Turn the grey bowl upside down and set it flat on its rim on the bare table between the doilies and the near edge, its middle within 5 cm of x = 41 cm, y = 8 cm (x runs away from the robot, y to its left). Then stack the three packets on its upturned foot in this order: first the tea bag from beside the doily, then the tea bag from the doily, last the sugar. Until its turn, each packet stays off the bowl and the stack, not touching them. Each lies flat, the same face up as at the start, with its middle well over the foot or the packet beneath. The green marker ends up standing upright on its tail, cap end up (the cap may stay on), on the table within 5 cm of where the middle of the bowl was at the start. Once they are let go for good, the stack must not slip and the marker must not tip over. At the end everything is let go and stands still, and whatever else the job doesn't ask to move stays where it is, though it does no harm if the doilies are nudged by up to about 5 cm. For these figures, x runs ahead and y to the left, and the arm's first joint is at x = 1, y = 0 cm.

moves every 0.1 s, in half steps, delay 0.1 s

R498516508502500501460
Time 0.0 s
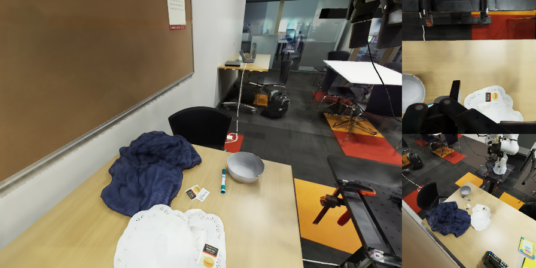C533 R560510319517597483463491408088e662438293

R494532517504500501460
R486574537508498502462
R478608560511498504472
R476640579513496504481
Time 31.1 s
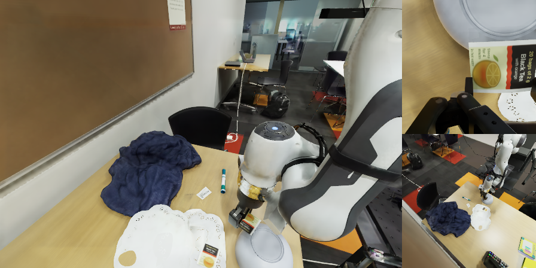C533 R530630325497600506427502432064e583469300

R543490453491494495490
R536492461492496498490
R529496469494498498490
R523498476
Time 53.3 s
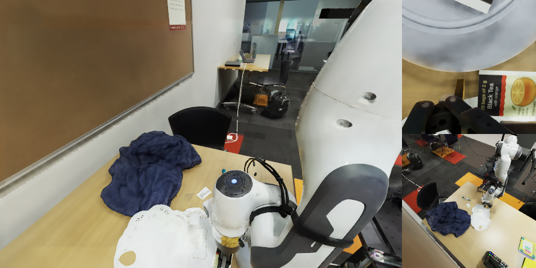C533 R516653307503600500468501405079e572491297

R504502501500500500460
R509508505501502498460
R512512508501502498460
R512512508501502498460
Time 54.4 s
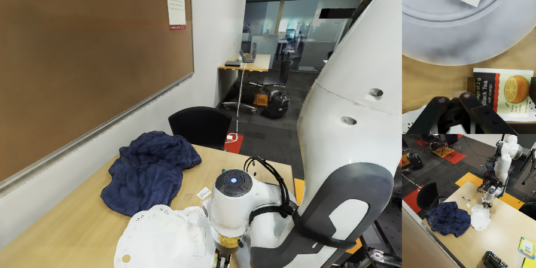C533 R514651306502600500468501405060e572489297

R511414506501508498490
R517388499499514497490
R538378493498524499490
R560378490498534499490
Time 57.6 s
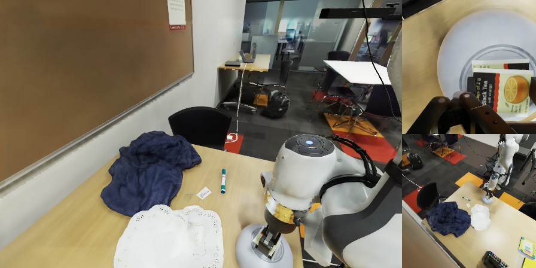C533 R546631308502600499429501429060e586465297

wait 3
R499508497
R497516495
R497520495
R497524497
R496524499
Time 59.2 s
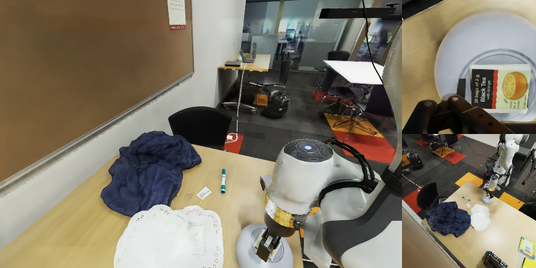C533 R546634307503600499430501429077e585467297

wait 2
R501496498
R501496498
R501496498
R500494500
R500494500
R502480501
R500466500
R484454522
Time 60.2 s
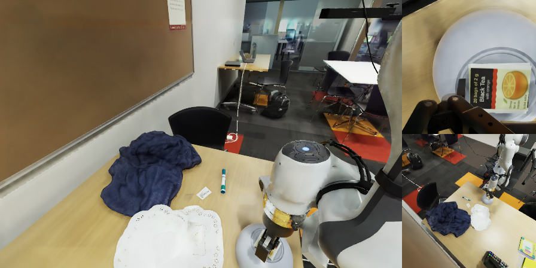C533 R545634307503600499430501429077e585467297

R471446545
R447458584501502498500
R424472610
R405494631501502498500
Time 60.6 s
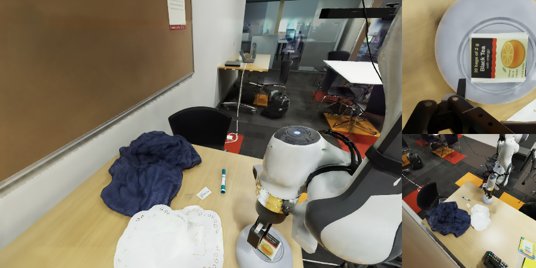C533 R539628314500600499429500430077e587465299

R393514646
R388530655
R385544658502500494500
R383552658
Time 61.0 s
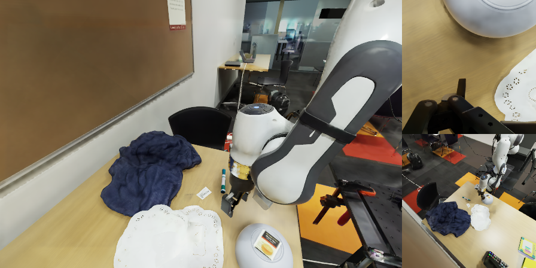C533 R524626335499600498427498432077e585469306

R380556654504500495500
R390564637504500495500
R401570621504498495500
R428582586504498495500
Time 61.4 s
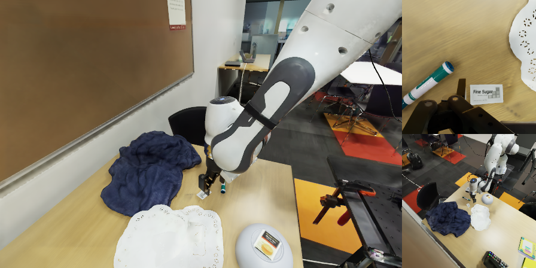C533 R508631356498600498425497434077e578481315

R449590559504496493500
R470582532504496493500
R482568515504494493500
R489544507504496495500
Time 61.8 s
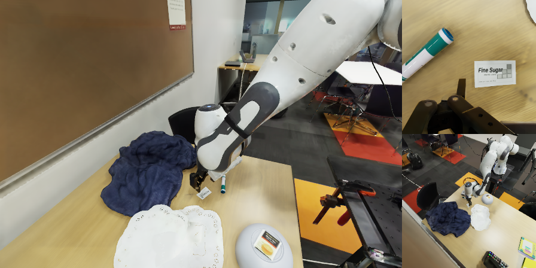C533 R501641365498600498425497434077e574494320

R492524506504496495500
R492510504504496495500
R494504504504498495500
R499504504502498494500
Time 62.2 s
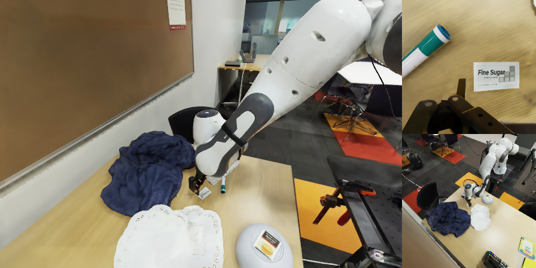C533 R500644366498600499425497433077e573499321

R501506503502498494500
R503508503502498494500
R503506503
R501504503
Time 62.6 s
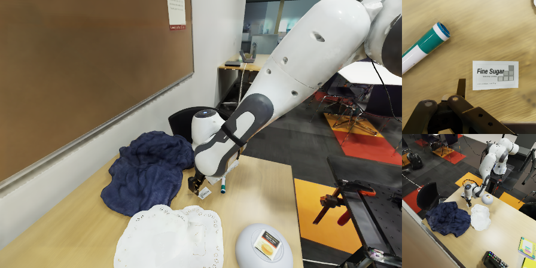C533 R500645366499600499427499432077e573499321

hold
hold
hold
hold
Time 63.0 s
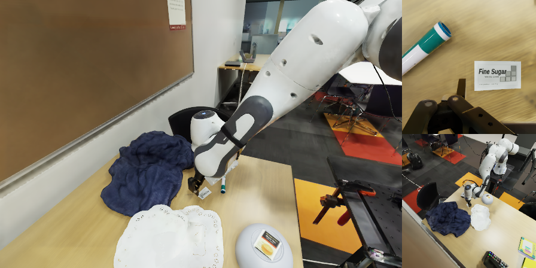C533 R500645366500600499426500432077e573500321

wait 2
R501504498
R501510498
R500516500500498500500
R500516500
R497518501
R496520501
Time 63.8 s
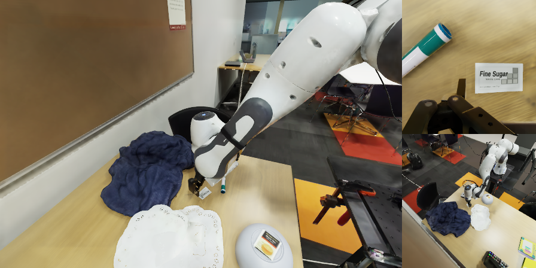C533 R500647366501600499426500432077e573501321

R495520503502496501500
R495522503
R495524503
R495522503
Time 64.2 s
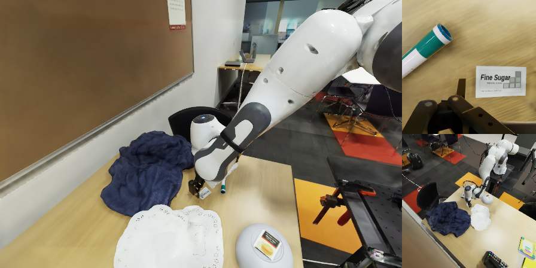C533 R501649366501600499427501432077e572503321

R493520502
R493520502
R493518502
R493518502
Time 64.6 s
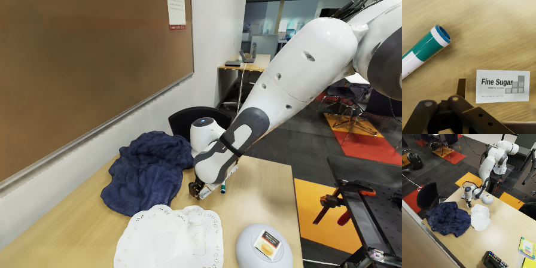C533 R501652366502600499427501432077e572506321

R493518502
R492518504
R495522503
R500500500500500500500
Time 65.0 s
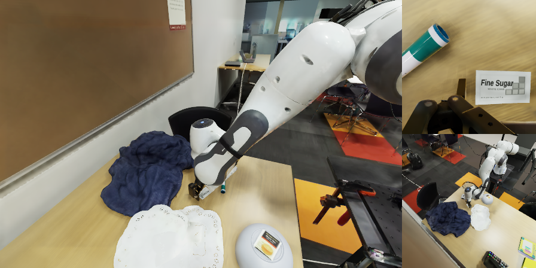C533 R500653366502600500427501431077e572507321

R500500500
hold
hold
R500500500500500500460
R500500500500500500460
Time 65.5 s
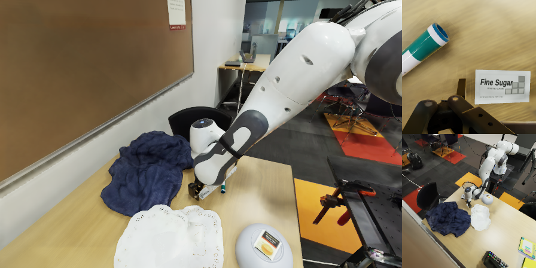C533 R500652366502600500427501431075e572507321

R502502501500500500460
R508508501501500498460
R513506500501500498460
R513504500501500498460
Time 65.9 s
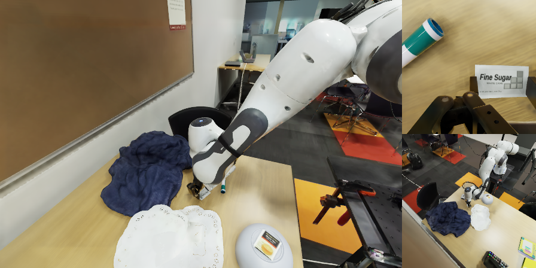C533 R499651366501600500427501431055e572506321

R513504500501500498460
R513504500
R513506500
R513506500
R513504500
R516472495
R520442490
R538418466
R552400443
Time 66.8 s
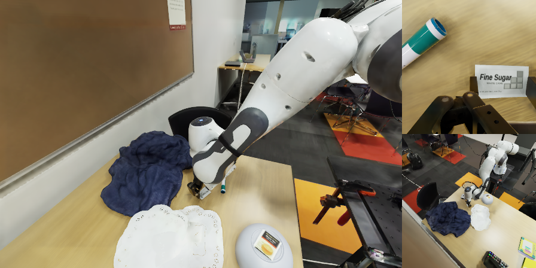C533 R499650366501600500427501431055e572504320

R567404423
R577416412
R584430410
R571448431
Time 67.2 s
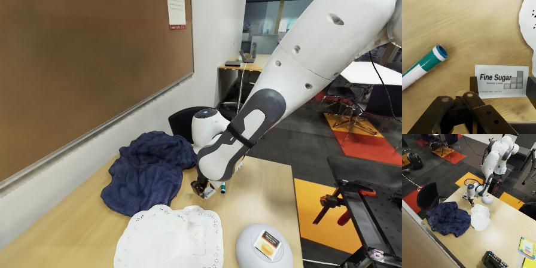C533 R504640358503600500428502431055e574492316

R570452433
R569452432499500504490
R571450424
R560454433
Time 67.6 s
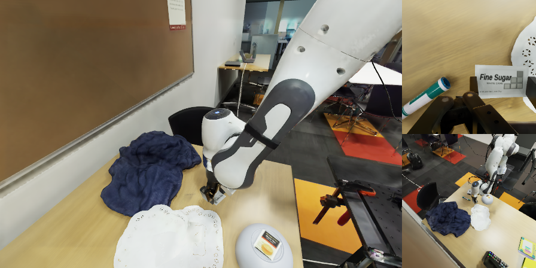C533 R513636349504600500428503430055e576483311

R560452427498500506490
R561452423498500506490
R568450415498502506490
R557456428498502506490
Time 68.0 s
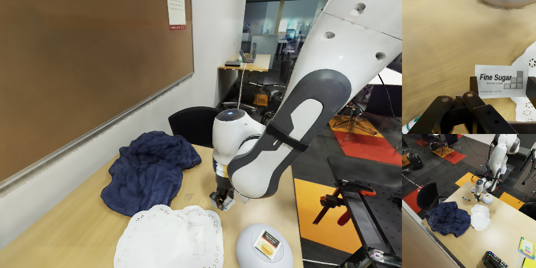C533 R520632340505600501429504429055e579476307

R560458427498502508490
R563462424498502508490
R571464418498502506490
R560468433
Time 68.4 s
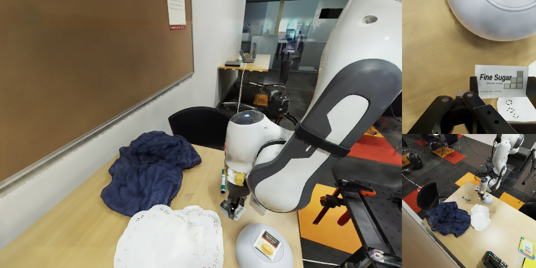C533 R527629331504600500429503429055e583470303

R558472431498500506490
R556478432500500506490
R557482435500500506490
R553484441500502506490
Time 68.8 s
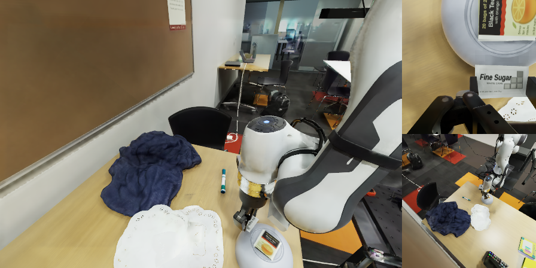C533 R534628321505600500430503429055e585466299

R546488450498502506490
R536490461498502506490
R531490470500502506490
R525490476500502506490
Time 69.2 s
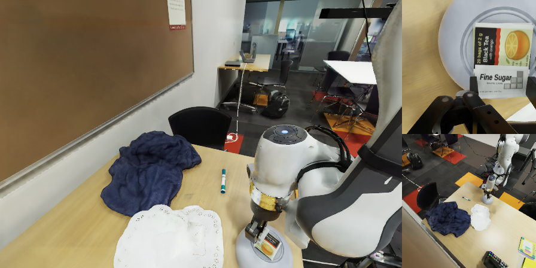C533 R540629314505600500430503428055e586465297

R522490478500502506490
R521492480500502506490
R519492479500502506490
R521494480500502506490
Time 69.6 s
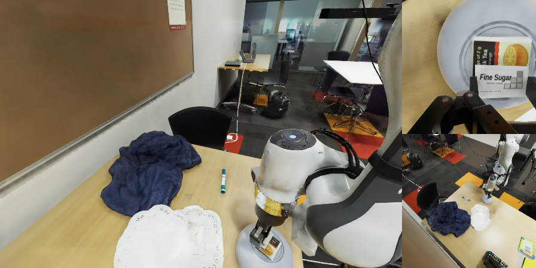C533 R542630312504600500431503428055e586465296

R518492485
R514492490
R510490495
R509490497
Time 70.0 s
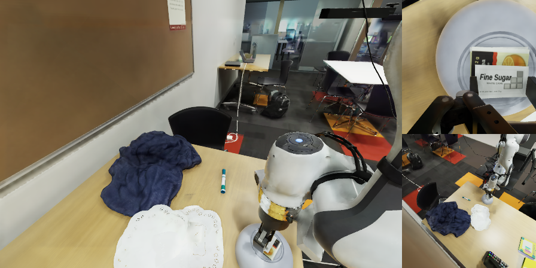C533 R543631310504600500431503428055e586465296

R508490496
R509490497
R509490497
R507490498
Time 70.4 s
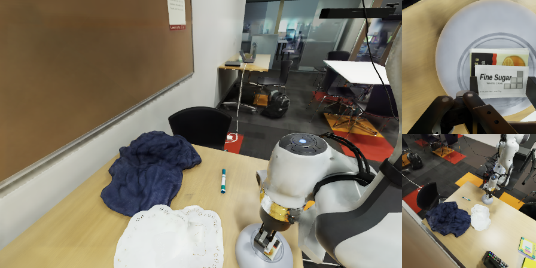C533 R544631310502600500430502429055e586465296

R504488501
R499490502
R499494504
hold
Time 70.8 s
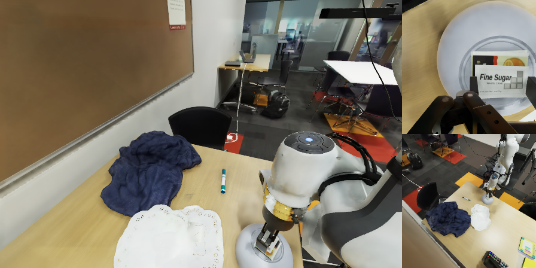C533 R544630309501600500429501429055e587464296

hold
R501504498
R501504496
R501504498
